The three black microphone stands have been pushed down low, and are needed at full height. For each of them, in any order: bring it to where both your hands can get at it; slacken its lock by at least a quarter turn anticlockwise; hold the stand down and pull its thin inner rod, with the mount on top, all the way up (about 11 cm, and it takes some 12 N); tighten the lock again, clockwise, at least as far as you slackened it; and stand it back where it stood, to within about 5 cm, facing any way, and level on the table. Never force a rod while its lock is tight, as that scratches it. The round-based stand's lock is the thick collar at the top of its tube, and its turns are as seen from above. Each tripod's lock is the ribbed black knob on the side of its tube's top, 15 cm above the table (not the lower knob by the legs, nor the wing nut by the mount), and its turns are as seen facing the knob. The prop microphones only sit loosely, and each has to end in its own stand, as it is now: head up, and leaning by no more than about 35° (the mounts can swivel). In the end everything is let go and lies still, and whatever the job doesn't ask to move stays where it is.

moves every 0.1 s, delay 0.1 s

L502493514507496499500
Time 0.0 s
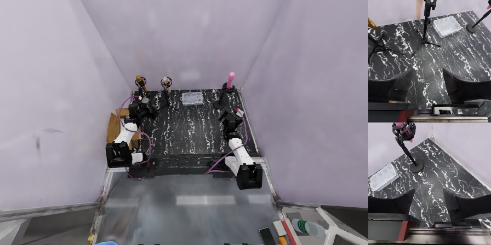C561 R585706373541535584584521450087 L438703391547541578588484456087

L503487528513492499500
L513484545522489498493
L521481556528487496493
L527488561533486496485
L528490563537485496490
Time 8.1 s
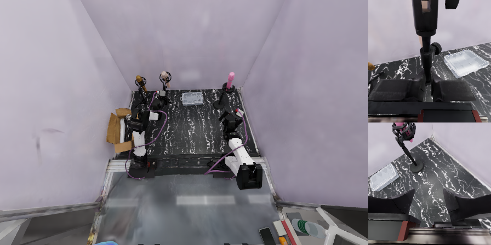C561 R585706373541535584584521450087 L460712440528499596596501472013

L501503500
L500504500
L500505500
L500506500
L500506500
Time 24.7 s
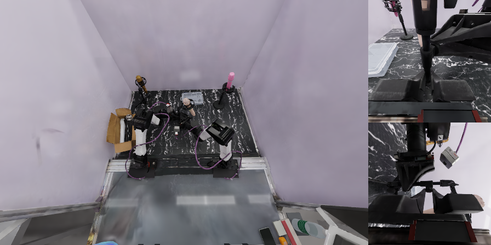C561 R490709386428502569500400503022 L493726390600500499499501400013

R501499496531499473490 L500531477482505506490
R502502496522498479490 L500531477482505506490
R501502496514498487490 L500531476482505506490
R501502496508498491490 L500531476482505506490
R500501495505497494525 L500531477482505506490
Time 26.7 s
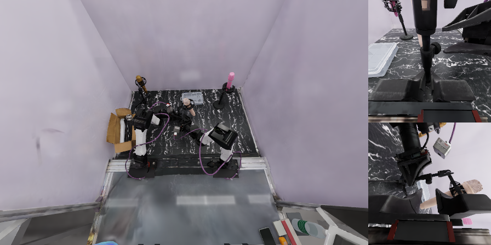C561 R495708379441502581527406522040 L493726390600500499499501400013

R501488506466529562500 L500531477482505506490
R498486508471530563500 L500531477482505506490
R496487509474531563500 L500531477482505506490
R492486513479529557500 L500531477482505506490
R489489515483526551500 L500531477482505506490
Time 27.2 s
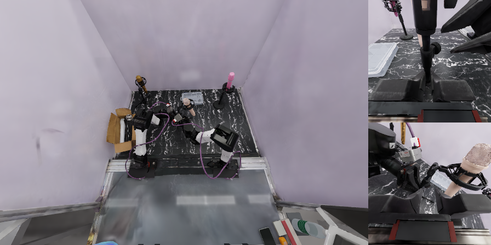C561 R492703381466500594586459531039 L493726390600500499499501400013

R488497519488520536500 L500531477482505506490
R489505521491514522500 L500531477482505506490
R493509522494509510500 L500531477482505506490
R496507523496506503500 L500531477482505506490
R500504518498505501500 L500531477482505506490
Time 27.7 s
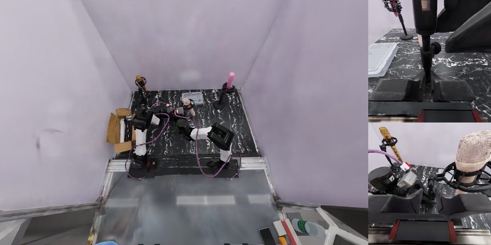C561 R486699387482500598598498518039 L493726390600500499499501400013

R502504513498504500500 L500531477482505506490
R500505507498503499500 L500531477482505506490
R498504505498502499500 L500531477482505506490
R498504505498502499500 L500531477482505506490
R498504505498502499500 L500531477482505506490
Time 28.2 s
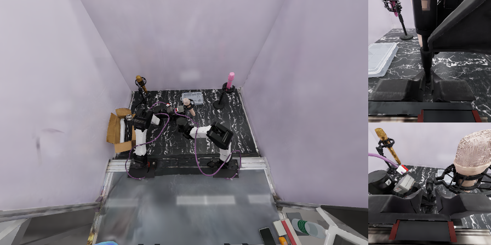C561 R487699389484500599599499516039 L493726390600500499499501400013

R499504504 L500531477482505506490
R501504503 L500531477482505506490
R503503502 L500531477482505506490
R503501502 L500531477482505506490
R503499501 L500531477482505506490
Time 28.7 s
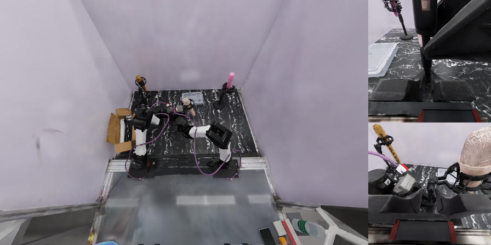C561 R486700390485502599599498515039 L493726390600500499499501400013

R501499501 L500531477482505506490
L500531477482505506490
L500531477482505506490
L500531477482505506490
R499499501500500501460 L499539474478505507490
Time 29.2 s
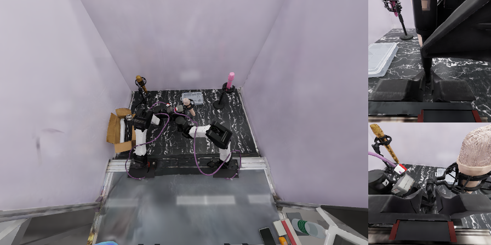C561 R487700390486502599599498514039 L493726390600500499499501400013

R499499503500500501460 L498548472474504508490
R499499503500500501475 L497555470470503509490
R496499502500498501476 L496562468467503510490
R496484501502498504476 L495568465465503511490
R495468500505498507476 L494575462461502512490
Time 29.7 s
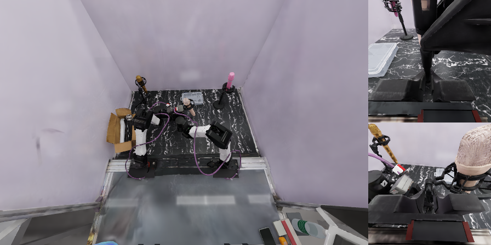C561 R487700391487502599599498513024 L493726390600499498498501400013

R495452501507498511490 L493581459459502513490
R494437501509498514490 L492586457456501514490
R494437501510498514490 L492585458457501514490
R495438500510498514490 L492584457457501514490
R495438500511497515490 L492582457457501514490
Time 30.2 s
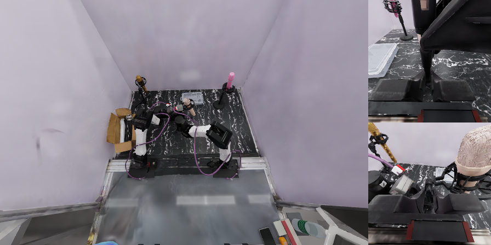C561 R488700391489504599599497511024 L494726391600499498498502400013

R495438500511497515490 L492581457458501514490
R494438500512497515490 L492581457457501514490
R495438500512497515490 L492582457457501514490
R495439500512497515490 L492582457457501514490
R495439500512497515490 L492582457457501514490
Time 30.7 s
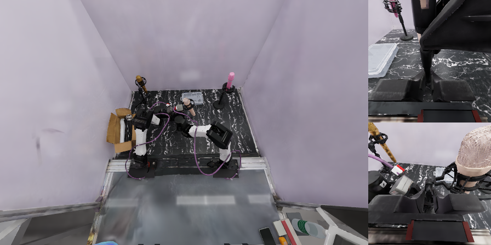C561 R488700391489505599599497511024 L494726391600499498498502400013

R495439500512497515490 L492581457457501514490
R495442500511497515490 L492582457457501514490
R495446500511497515490 L492582457457501514490
R495449500511497515490 L492582457457501514490
R495453500510497514490 L492581457457501514490
